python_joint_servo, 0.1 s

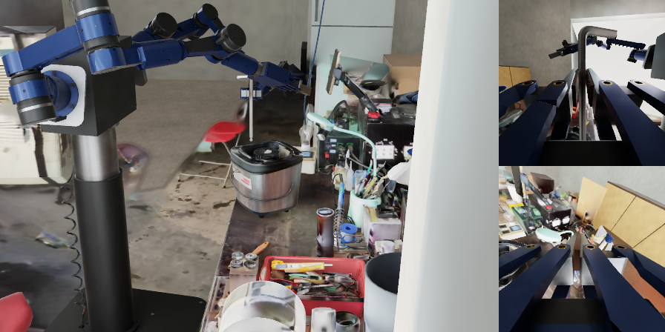R joints 19 52 -82 80 29 21, 615 28 514, 64 63 -44, 76 -60 25, 0. L joints 43 12 -89 139 86 143, 392 298 421, 20 -95 26, -98 -20 0, 10. Camera 857 -1698 969, -21 90 -37, 97 23 0
right.servo_j([0.325, 0.904, -1.439, 1.389, 0.503, 0.359])
right.gripper.move(0.000)
left.servo_j([0.748, 0.207, -1.559, 2.419, 1.493, 2.490])
left.gripper.move(0.010)

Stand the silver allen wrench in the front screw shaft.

right.servo_j([0.325, 0.924, -1.427, 1.404, 0.517, 0.356])
left.gripper.move(0.000)
